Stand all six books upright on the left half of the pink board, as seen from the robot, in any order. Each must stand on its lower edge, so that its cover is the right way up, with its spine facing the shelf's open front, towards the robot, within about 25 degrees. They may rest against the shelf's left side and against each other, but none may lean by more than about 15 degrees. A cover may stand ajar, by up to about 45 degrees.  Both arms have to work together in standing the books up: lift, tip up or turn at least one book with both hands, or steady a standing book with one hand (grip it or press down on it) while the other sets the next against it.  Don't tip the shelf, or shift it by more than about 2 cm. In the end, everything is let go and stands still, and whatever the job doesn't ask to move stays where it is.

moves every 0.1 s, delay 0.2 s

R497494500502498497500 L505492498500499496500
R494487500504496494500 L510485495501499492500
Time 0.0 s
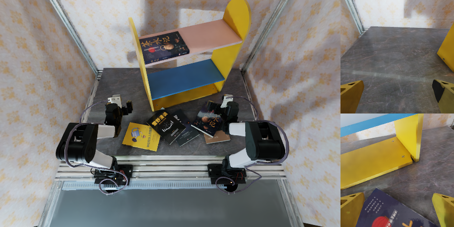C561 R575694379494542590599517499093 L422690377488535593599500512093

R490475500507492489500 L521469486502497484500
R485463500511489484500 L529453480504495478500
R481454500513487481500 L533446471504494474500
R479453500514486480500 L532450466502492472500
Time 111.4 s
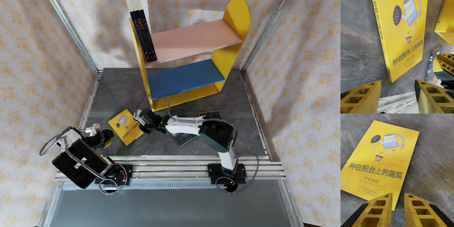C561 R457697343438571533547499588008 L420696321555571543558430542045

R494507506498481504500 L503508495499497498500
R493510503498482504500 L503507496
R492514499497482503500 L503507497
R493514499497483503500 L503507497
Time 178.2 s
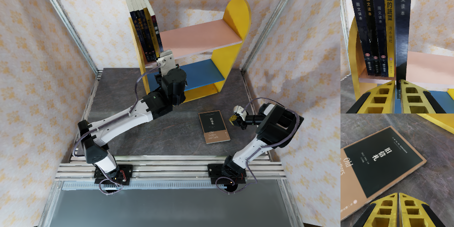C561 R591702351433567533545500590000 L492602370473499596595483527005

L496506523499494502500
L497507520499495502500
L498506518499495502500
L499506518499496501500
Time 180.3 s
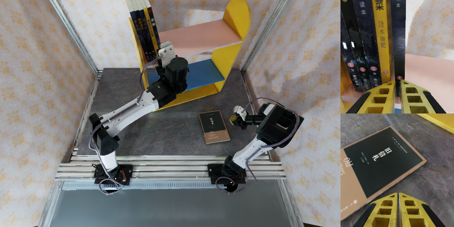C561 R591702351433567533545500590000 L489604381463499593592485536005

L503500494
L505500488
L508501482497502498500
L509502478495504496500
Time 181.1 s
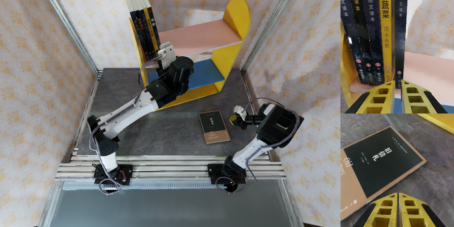C561 R591702351433567533545500590000 L491601376466504594592480534008

L528546471480513495506
L530550470479514494500
L523545473482512496500
L522544475483511495505
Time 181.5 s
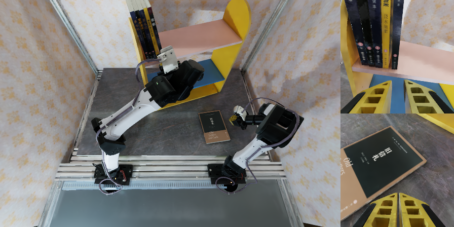C561 R591702351433567533545500590000 L497605369476518595592474528015

L523542476484511493505
L525542477484511493500
L527545477484512493505
L526542477485511491505
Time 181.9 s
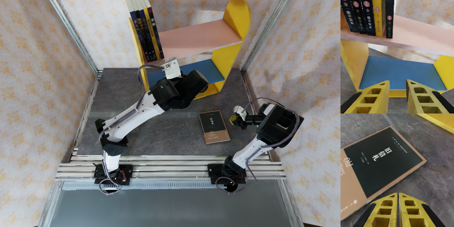C561 R591702351433567533545500590000 L503616363487534593593472523021

L526541477485511490500
L526533477487511487505
L527528478489511484500
L528525479489511483500
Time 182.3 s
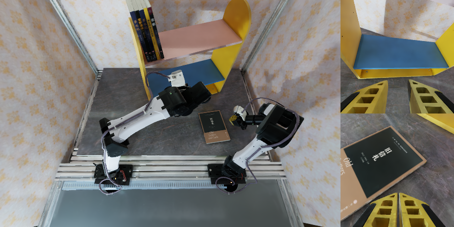C561 R591702351433567533545500590000 L510633358495550586595474520027

L524511483493509484500
L526510484493509483500
L527514483493510483500
L529522482491511483500
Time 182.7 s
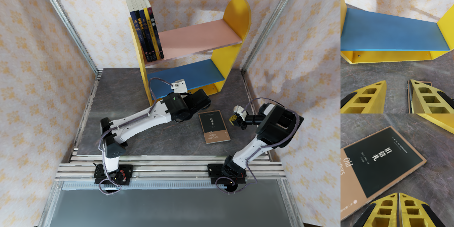C561 R591702351433567533545500590000 L515645354505561579594470517030

L525514484494509485500
L527512485494509484508
L529513485493510483508
L531520484491511482505
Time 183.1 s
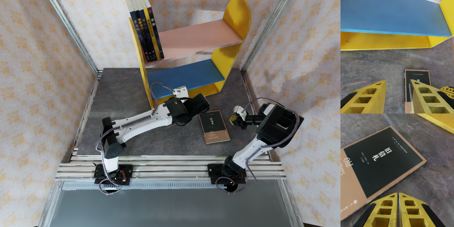C561 R591702351433567533545500590000 L520656351514568572593465515032

L526511486493509484500
L526511488493509484505
L528514488492510483505
L529524487490511483500
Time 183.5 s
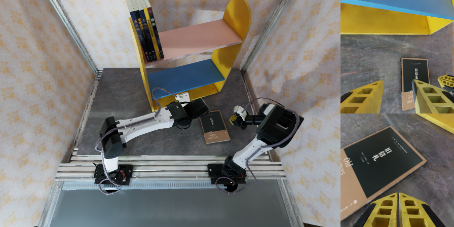C561 R591702351433567533545500590000 L526666348525574563590459513039

L529529489489511483500
L531529491488512482500
L531528492489512483500
L531534491487513483500
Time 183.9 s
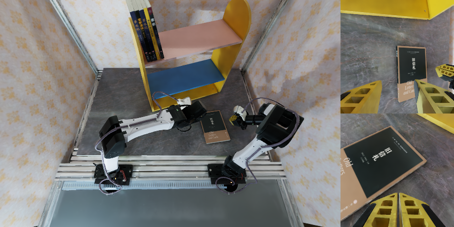C561 R591702351433567533545500590000 L531676345536578551587452511043

L529538490487513484500
L526535490488512485500
L523528490489512485500
L522520491490511485500
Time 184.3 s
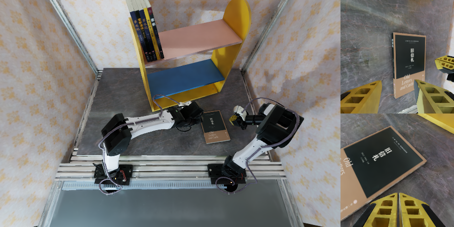C561 R591702351433567533545500590000 L536686344549579537582444512043

L519515492491511486500
L517514492493510488500
L514513492494509490500
L512511491496508492500
